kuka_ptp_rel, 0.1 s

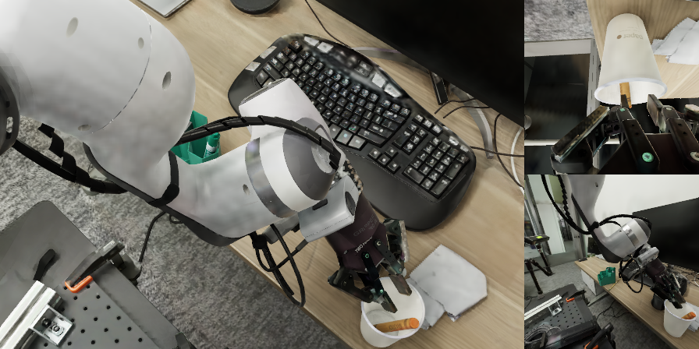R joints 18 34 -30 -117 -57 140 130, 574 -237 124, 2 -74 -67, 100 2 0, 31. Camera 257 -294 873, 37 37 -85, 71 -70 0

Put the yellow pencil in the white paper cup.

PTP_REL {A1 0.41, A2 -4.35, A3 0.61, A4 -2.21, A5 0.53, A6 1.59, A7 -4.83}
GRIP(31.2)
